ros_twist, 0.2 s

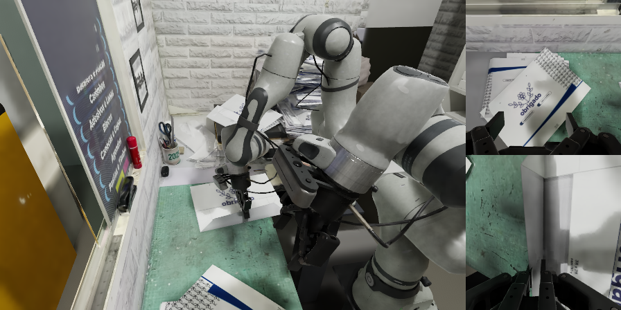R 322 -154 40, -10 39 -92, 14 -91 -40, 13. L 342 274 392, 45 0 -89, -1 -100 -1, 88. Camera 482 582 810, -12 -83 -55, -99 14 0

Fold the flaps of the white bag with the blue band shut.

right_twist: {linear: {x: 0.000, y: 0.000, z: 0.000}, angular: {x: 0.01, y: -0.01, z: 0.02}}
right_gripper: {position: 0.030}
left_twist: {linear: {x: 0.000, y: 0.000, z: 0.000}, angular: {x: 0.00, y: 0.00, z: 0.00}}
left_gripper: {position: 0.088}
